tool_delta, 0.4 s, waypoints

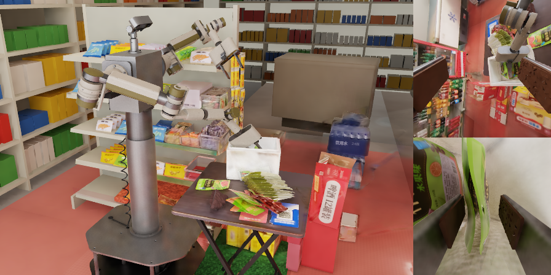R 278 776 1884, 64 75 18, 76 -61 -20, 40. L 144 353 1973, 43 68 -59, -74 64 20, 83. Camera 909, 0 34 94, 100 0 0

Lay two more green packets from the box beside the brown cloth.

R501497504501500498497 L500500502500500500501
